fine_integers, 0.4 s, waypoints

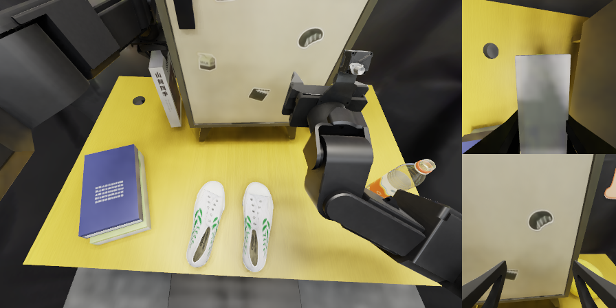R 524 -134 392, 100 -5 -7, -5 -100 -1, 76. L 789 241 249, 22 2 -98, 11 -99 1, 36. Base. Camera 217 25 651, 50 -1 -87, 0 -100 1
52424,-13369,39189,22781,-652,21237,7556,78914,24117,24948,-31112,-1699,-3504,3608,0,0,0

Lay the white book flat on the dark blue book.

52426,-13352,39170,22794,-625,21239,7620,79391,23743,26048,-31106,-1530,-3780,0,0,0,0
